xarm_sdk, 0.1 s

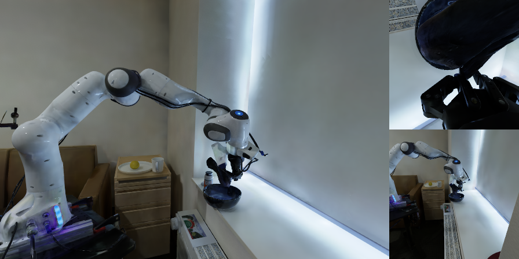R 463 609 142, -20 42 -89, -61 66 45, 24. Camera 832 -208 484, -60 79 -14, 80 60 2
arm.set_servo_cartesian([462.8, 608.8, 142.1, 153.2, 6.9, -140.8])
arm.set_gripper_position(243)

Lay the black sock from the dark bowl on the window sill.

arm.set_servo_cartesian([465.4, 603.7, 149.7, 153.6, 6.0, -140.8])
arm.set_gripper_position(0)
